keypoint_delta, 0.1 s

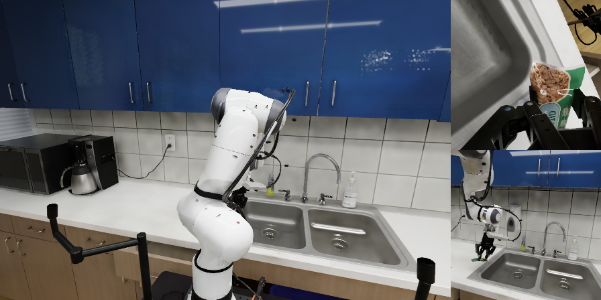R 43 589 1007, -18 94 -28, -66 -32 -68, 39. Camera 878, 0 25 97, 100 0 0

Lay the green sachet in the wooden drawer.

R411466488489479439536504500
